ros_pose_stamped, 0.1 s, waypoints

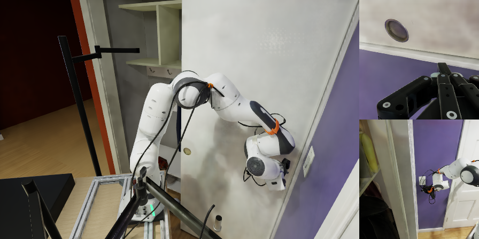R 677 -32 117, 77 37 -51, 47 21 86, 0. Camera 60 -637 747, 12 89 -44, 99 -13 0
pose: {position: {x: 0.6770, y: -0.0324, z: 0.1175}, orientation: {x: 0.469, y: 0.733, z: 0.417, w: 0.262}}
gripper: {position: 0.0003}

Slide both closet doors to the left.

pose: {position: {x: 0.6871, y: -0.0259, z: 0.0826}, orientation: {x: 0.437, y: 0.752, z: 0.432, w: 0.240}}
gripper: {position: 0.0000}
